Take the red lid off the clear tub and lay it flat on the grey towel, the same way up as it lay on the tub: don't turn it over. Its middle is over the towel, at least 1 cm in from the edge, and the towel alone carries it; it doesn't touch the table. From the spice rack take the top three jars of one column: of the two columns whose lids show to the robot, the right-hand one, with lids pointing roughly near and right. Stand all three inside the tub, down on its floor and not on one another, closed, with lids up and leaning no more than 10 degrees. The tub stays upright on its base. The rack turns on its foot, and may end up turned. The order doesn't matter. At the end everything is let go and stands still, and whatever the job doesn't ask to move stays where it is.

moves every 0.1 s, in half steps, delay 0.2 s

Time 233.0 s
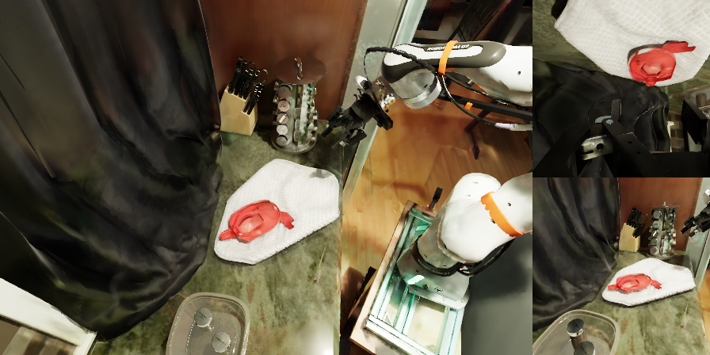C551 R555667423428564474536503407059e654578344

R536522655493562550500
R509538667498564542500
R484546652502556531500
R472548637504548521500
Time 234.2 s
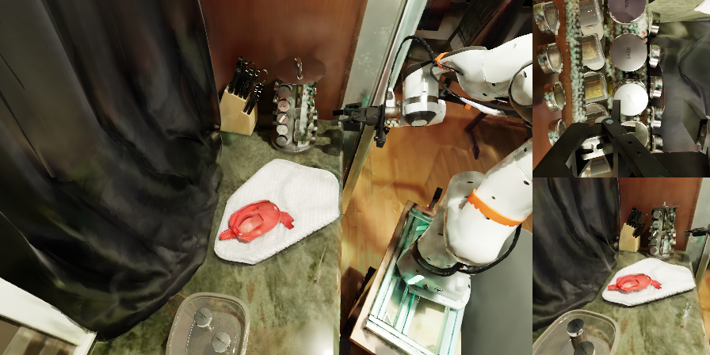C551 R563675463406526524474496404059e640577363

R497490518508500501500
R498496512
R499500506
hold
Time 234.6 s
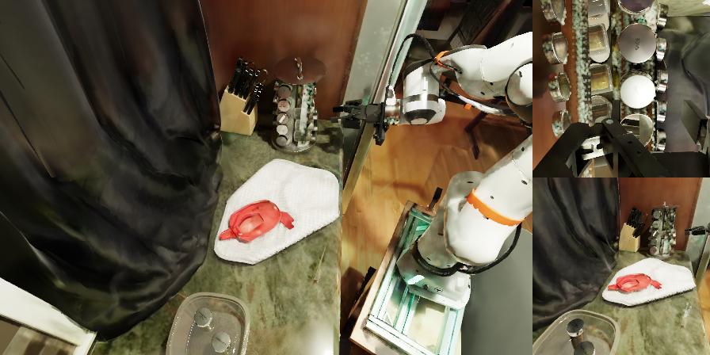C551 R562673465406523525474499403059e639577364

hold
hold
hold
hold
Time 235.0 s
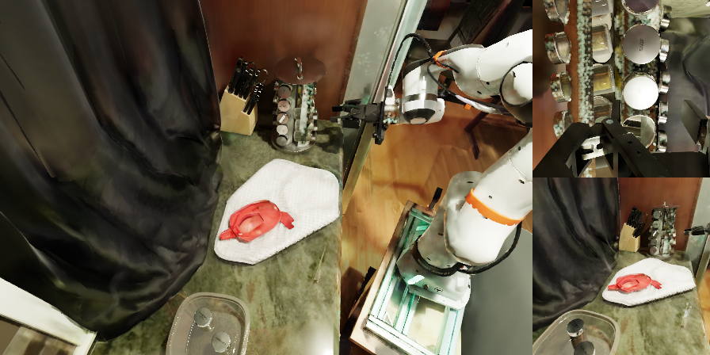C551 R562674466406523525474500403059e637576364

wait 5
R489500502500500500512
R478502506500498500512
R459506513500496500509
R443514520500494500500
R435522522501494496500
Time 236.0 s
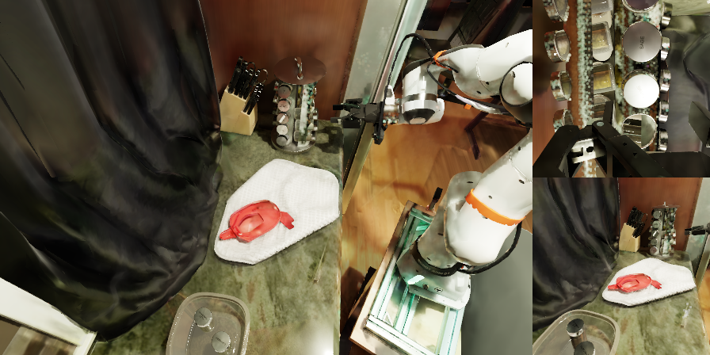C551 R561673466406522525474499403071e636577365

R432530524499494494500
R439532521500494492500
R446530518500496492500
R456526516499496494500
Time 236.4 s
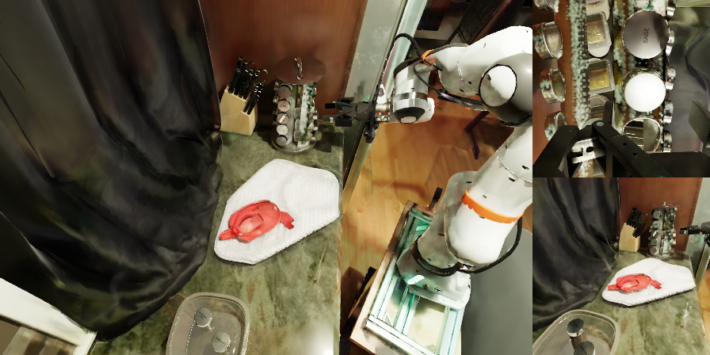C551 R554673468405520524475499403071e629577368

R465520514
R476514510
R484512509
R489508506
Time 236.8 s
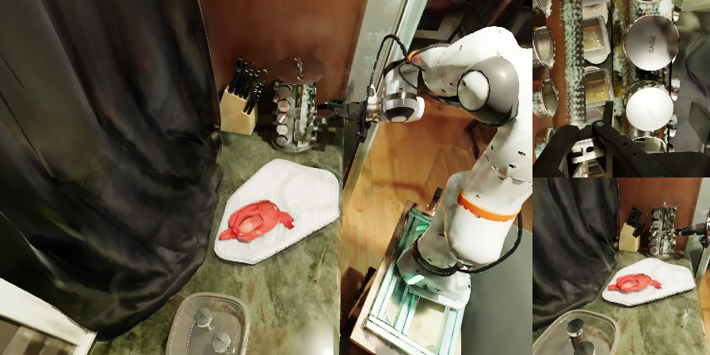C551 R548675469405522523477499403071e621578370

R491506504
R491506502
R491506502
R491506502
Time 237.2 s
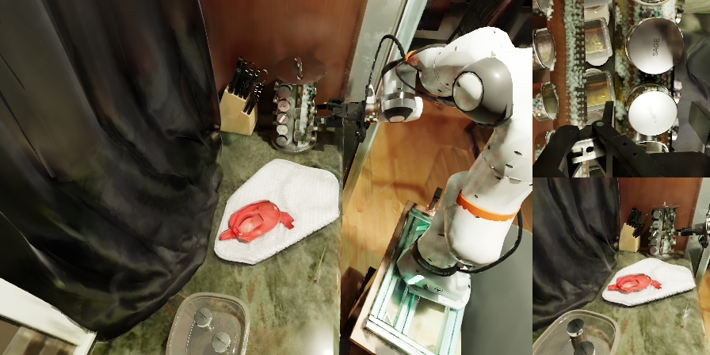C551 R547676470405522522477500403071e619578371

R493506503
R496504501
hold
hold
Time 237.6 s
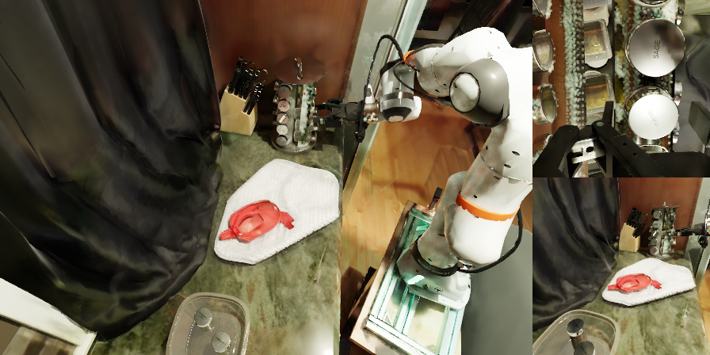C551 R546677470405523522478500403071e618579371

hold
hold
hold
hold
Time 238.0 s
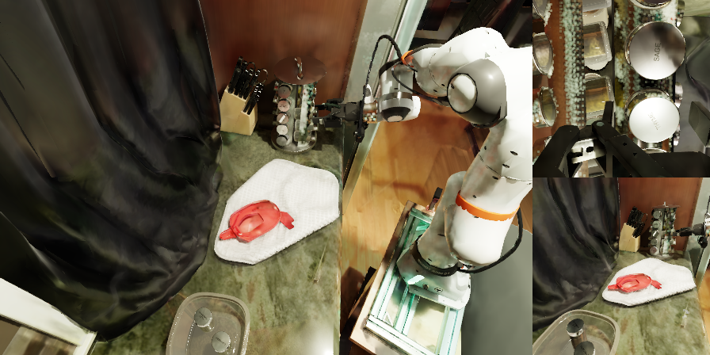C551 R546677470405524522478499403071e617579371

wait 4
R502498500502502500460
R502498500502502500460
R502498498502500500460
R502500498502500500460
R500500498502500500460
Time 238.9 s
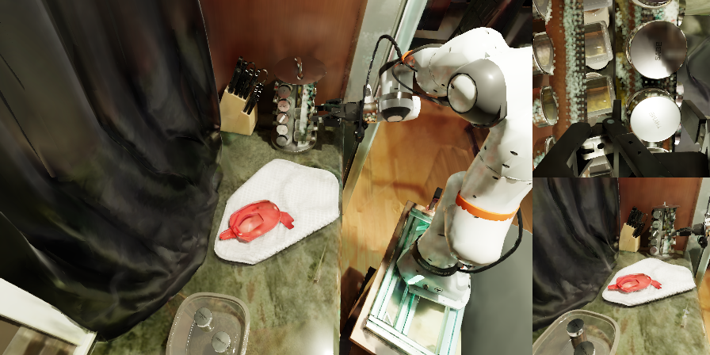C551 R546677471405523522477499403053e617579371

R500500498502500500460
R500500498502500500460
R500500498502500500460
hold
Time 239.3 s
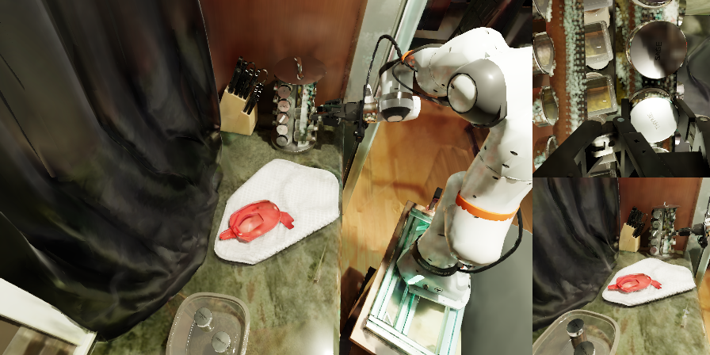C551 R546677471405523522477499403044e617579371

hold
hold
hold
R511496496
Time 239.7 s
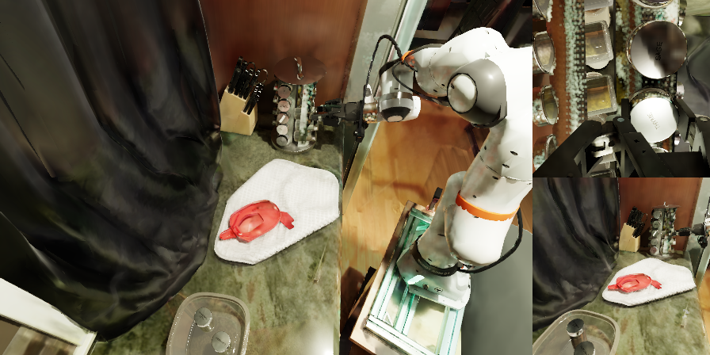C551 R546677471405523522477500403044e618579371

R522494494
R534490490
R547488487
R556486484
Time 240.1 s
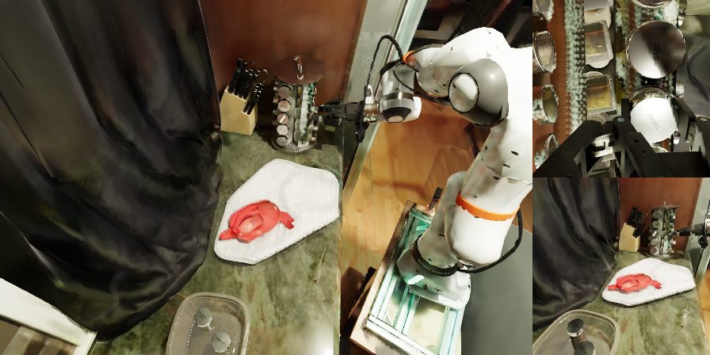C551 R547677470405523523477500403044e619579371

R561484481
R561484477
R560482473
R559480466
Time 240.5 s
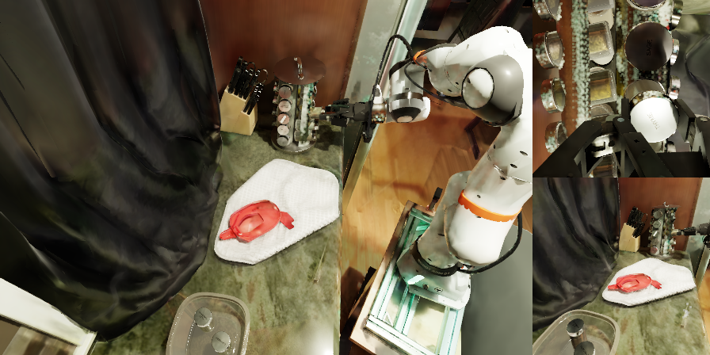C551 R554675469405522523476500403044e625578369

R560480461
R550474438498490491490
R540468418497480485490
R507454385497466475490
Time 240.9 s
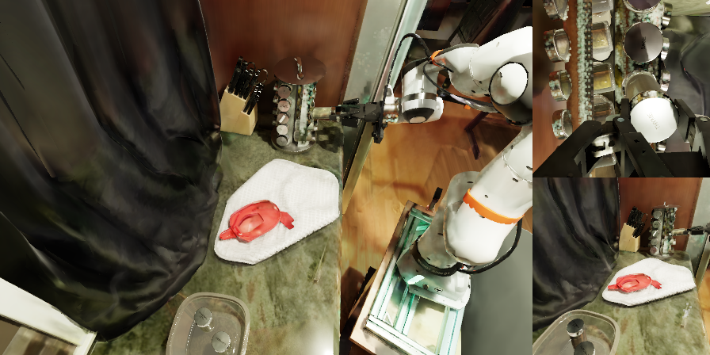C551 R561673466405522523476500403044e634577366

R481438364500454467490
R451438350504448460490
R434444345507446454490
R416462352511450451490
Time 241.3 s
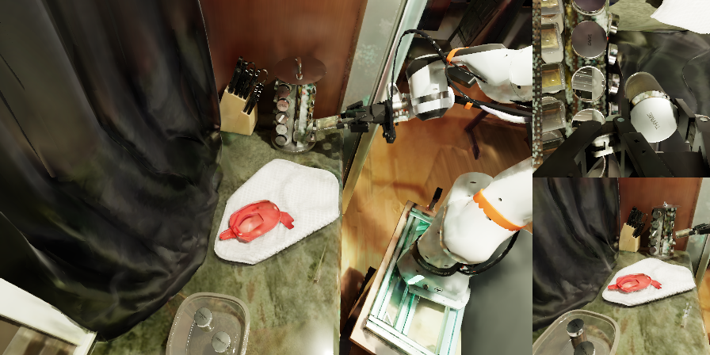C551 R563669448406535503497501400044e650577354

R405480358514454450490
R394498372517458452490
R384508382519462453490
R379514388521464455490
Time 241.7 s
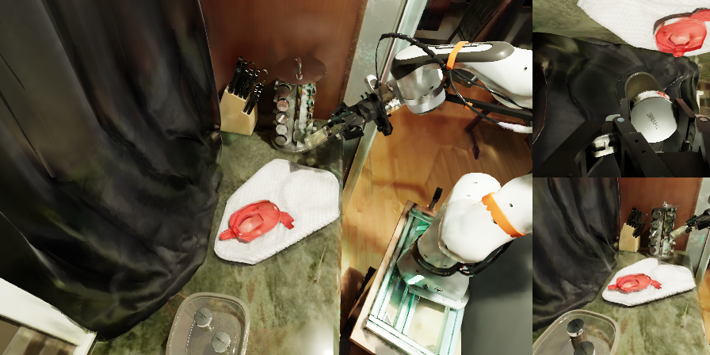C551 R549663423418554478528504404044e656579344

R372512392520466457490
R371510396522470459490
R366512399522472459490
R367514395524476460490
